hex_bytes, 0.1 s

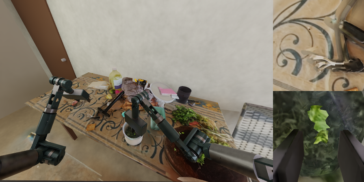R 1 599 352, 1 100 0, 71 -1 -71, 27. L -407 494 554, 3 88 47, 100 0 -7, 80. Base. Camera 673, 1 58 81, 100 -2 0

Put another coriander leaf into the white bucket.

8168177867F27FE841970800800800800800800000800800800
